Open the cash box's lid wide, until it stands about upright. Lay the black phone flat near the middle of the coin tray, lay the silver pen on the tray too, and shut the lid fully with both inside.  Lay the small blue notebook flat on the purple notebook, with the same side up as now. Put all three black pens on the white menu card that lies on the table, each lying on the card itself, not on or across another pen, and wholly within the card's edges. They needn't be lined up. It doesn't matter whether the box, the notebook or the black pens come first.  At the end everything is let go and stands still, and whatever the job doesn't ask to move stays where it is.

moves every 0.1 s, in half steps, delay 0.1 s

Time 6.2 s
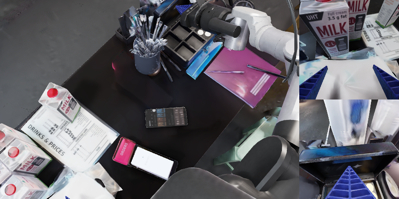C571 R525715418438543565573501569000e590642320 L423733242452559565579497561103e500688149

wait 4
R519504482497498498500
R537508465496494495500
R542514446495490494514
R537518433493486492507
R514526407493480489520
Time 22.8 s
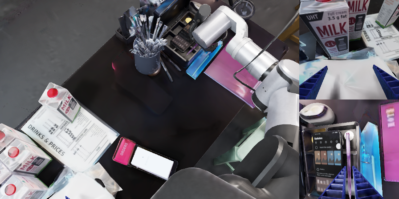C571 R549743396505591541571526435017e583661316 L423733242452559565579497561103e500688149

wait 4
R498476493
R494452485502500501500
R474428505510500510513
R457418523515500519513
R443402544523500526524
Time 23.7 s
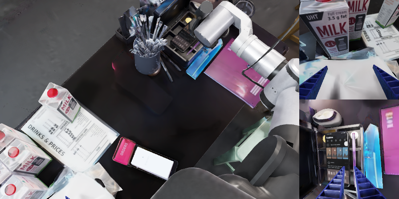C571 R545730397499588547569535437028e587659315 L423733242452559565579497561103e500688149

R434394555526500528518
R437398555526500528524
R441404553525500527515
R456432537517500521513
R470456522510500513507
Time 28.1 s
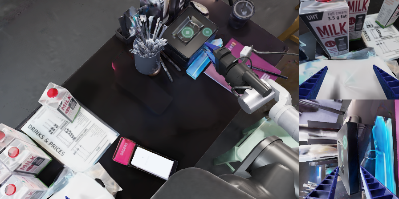C571 R554736386459535584527593474049e610673277 L423733242452559565579497561103e500688149

R492498461476494476500
R490498451466494469500
R486492446463492466507
R487490442461490462507
R486494443459490461507
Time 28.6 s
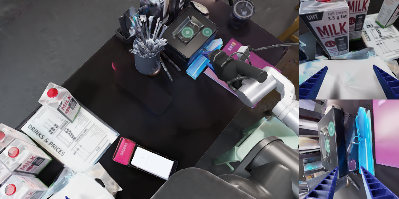C571 R553737373470570564553568450055e612669279 L423733242452559565579497561103e500688149

R480496447460490464500
R471504460460490464500
R465512470461490462500
R456518488461490462500
R450524499460492464500
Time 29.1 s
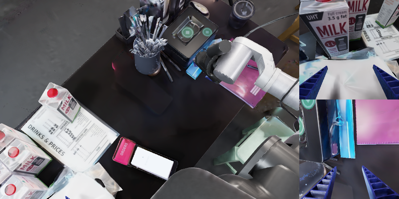C571 R547740362496595530574523437058e602663300 L423733242452559565579497561103e500688149

R457530513469494471500
R467538517478496480500
R486540515489498489500
R495532516
R501518508
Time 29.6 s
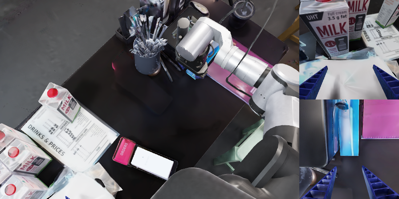C571 R540749365510598514578501438058e580665314 L423733242452559565579497561103e500688149

R499506502
hold
hold
R504512505500500500505
R507522508500500500505
R509524507
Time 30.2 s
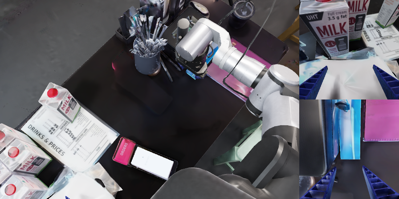C571 R541752366510599514578501438062e579666314 L423733242452559565579497561103e500688149

R505518506
R504514505
R502512504
R502512504
R502512504
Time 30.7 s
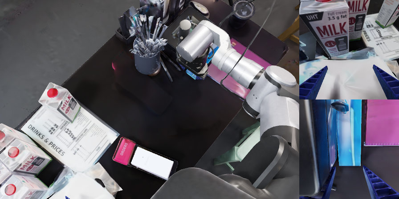C571 R542756368510599514578501437063e577667314 L423733242452559565579497561103e500688149

R502512504
R503508502
R502506501
R502504501500500500460
R500502500500500500460
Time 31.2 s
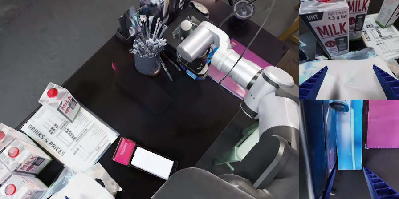C571 R543758368510599514578501437050e576668314 L423733242452559565579497561103e500688149

R499500502500500500460
R499500502500500500460
R499500502500498500460
R500500500500498500460
hold
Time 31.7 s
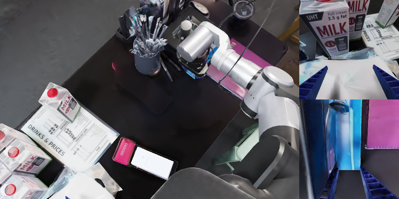C571 R542758368510599514578501438049e576668313 L423733242452559565579497561103e500688149

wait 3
R483500479
R467500457
R457502441
R459502443
R471502460
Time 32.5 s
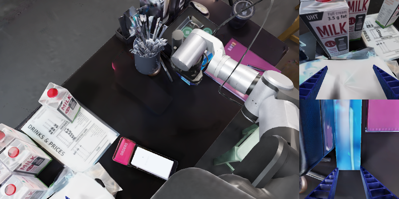C571 R535758359510599514578501437049e577670311 L423733242452559565579497561103e500688149

R477500464
R479502466
R476502466
R482500474
R489500479
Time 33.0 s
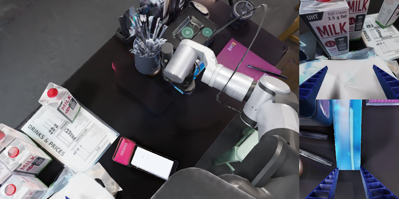C571 R529758351510599514578501438049e576673309 L423733242452559565579497561103e500688149

R492502484
R493502487
R493500487
R493500487
R494502488
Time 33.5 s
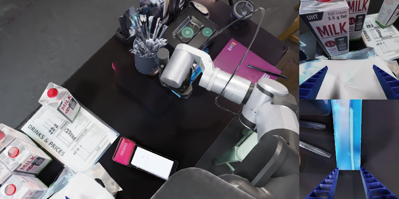C571 R526758348510599514578501438049e576674308 L423733242452559565579497561103e500688149

R496502489
R496502489
R499502492500502497522
R499500494500502497522
R501500496498500499519
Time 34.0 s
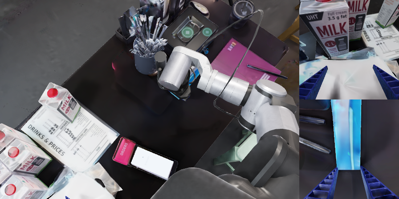C571 R525758346511598514578500437067e575675307 L423733242452559565579497561103e500688149

hold
hold
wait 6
R514492518508500493500
R527482534514500488500
R533482543521500486500
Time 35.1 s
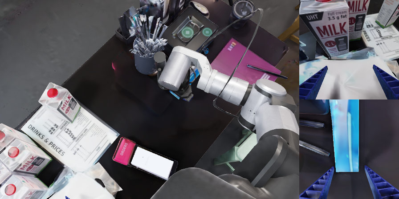C571 R529756349515597518578500437070e575675308 L423733242452559565579497561103e500688149

R534490547523500483500
R535500543522500482500
R534502544523502480500
R532506540521502483500
R529508535517500488500
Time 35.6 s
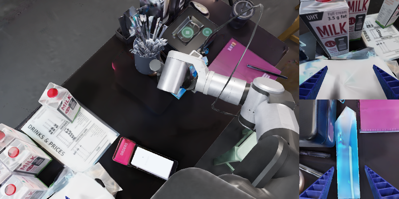C571 R538755361531587537577500436070e574674309 L423733242452559565579497561103e500688149

R525512530512500491500
R518516522506500495500
R507512513
R499506504
R494502501500498500460
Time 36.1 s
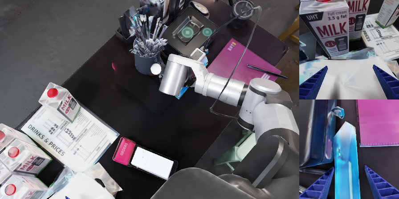C571 R543758366535584542577500436070e573675308 L423733242452559565579497561103e500688149

R494502501500498500460
R497500500500500500460
R497500500499500502460
R497502500499500502460
R497502500500500500460
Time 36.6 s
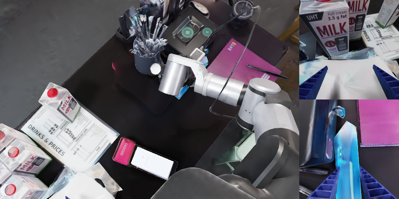C571 R543758366535584542577500436044e572675308 L423733242452559565579497561103e500688149

R489496484
R482492471
R488494480
R505482484
R518468481
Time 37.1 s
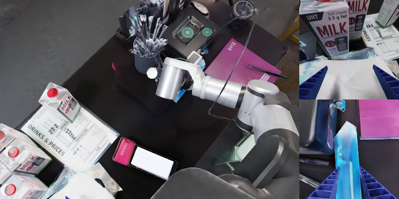C571 R540756362535584542577500437044e573675308 L423733242452559565579497561103e500688149

R519466482e537480508
R517472488e533480510
R512484494
R505496496
R503498500
